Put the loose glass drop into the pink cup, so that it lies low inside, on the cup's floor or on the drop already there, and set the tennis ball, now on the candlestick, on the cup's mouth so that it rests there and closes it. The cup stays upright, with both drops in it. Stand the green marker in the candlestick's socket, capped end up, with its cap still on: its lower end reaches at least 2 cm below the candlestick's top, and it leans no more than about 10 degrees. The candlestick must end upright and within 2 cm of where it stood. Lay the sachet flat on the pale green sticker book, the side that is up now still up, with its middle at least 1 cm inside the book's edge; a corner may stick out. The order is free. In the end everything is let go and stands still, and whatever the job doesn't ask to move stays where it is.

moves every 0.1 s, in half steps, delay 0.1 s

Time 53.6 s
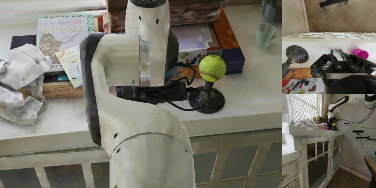C548 R503694409498600506401499486033e505626285

hold
R500498497
R500498497
R500498497499502499467
R500498497501502499467
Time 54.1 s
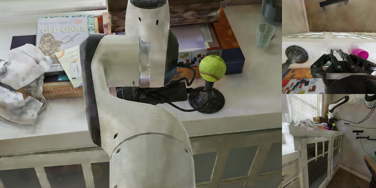C548 R503694409498600506401499486033e505626284

R500498497501502499469
R500500497499502499482
R500500500499502499482
R500500500499500499482
hold
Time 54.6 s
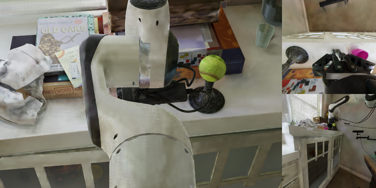C548 R503694409498600507401499486018e505626284

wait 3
R499476499
R496454499
R472424500
R449404500
R428412501
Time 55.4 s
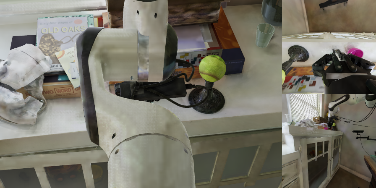C548 R501688407498600506401499486018e504626284

R424430506
R432454508
R452474511
R466500517
R475518520
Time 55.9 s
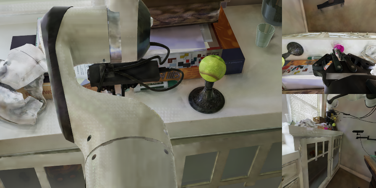C548 R487675406498600506401499486018e501626284

R479526518
R482526518
R483520520
R484516518
R486516520
